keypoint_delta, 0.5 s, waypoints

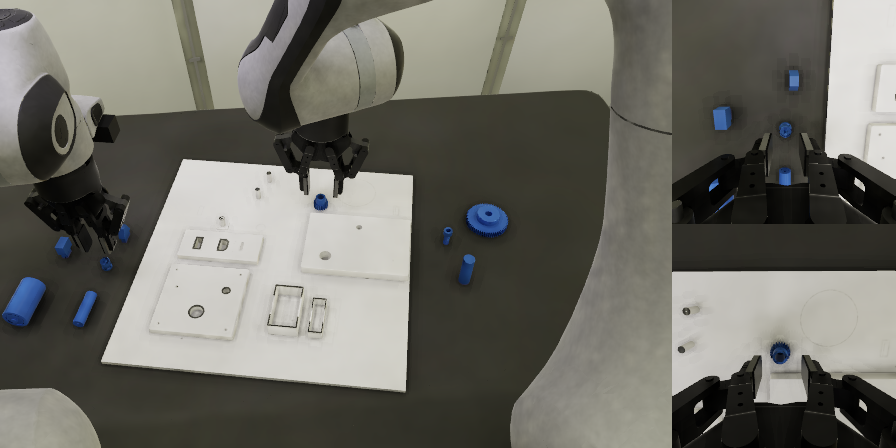R -23 646 671, -2 100 -2, 99 2 -11, 36. L -330 640 557, 1 100 0, 99 -1 -11, 25. Camera 702, 0 74 67, 100 0 0

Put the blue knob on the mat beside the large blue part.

R496499501501501504510498503 L501500501498500497498500498
